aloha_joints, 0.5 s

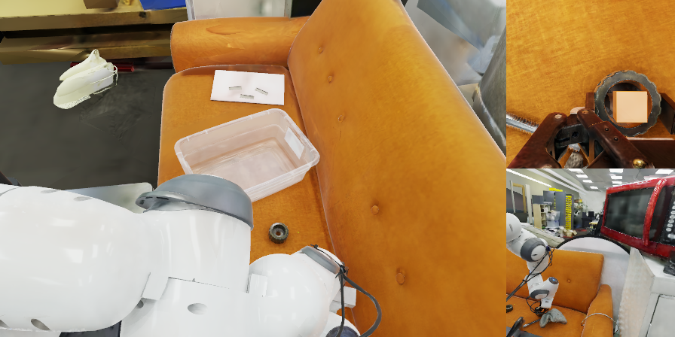R joints -17 86 15 -88 28 169 66, 537 24 14, 4 35 -93, 94 -34 -9, 62. Camera 360 -199 984, 7 60 -79, 99 -12 0
[-0.295, 1.496, 0.270, -1.528, 0.495, 2.942, 1.159, 0.71]

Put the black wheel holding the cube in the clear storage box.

[-0.274, 1.334, 0.336, -1.784, 0.536, 3.075, 1.186, 0.26]
